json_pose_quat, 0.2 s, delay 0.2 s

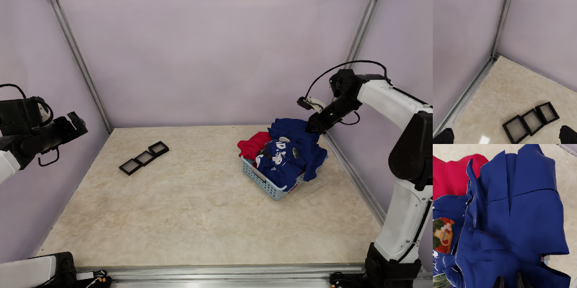R 450 -338 198, 37 32 -87, 62 -78 -2, 11. L 360 469 285, 88 21 -43, 35 -89 29, 91. Camera -166 -3 662, 76 1 -65, 0 -100 -2
{"right": {"position": [0.450, -0.338, 0.198], "rotation": [0.093, -0.914, -0.316, -0.236], "gripper": 0.011}, "left": {"position": [0.360, 0.469, 0.285], "rotation": [0.025, 0.814, 0.234, 0.531], "gripper": 0.091}}

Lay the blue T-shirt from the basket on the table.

{"right": {"position": [0.446, -0.315, 0.268], "rotation": [0.096, -0.911, -0.296, -0.271], "gripper": 0.000}}
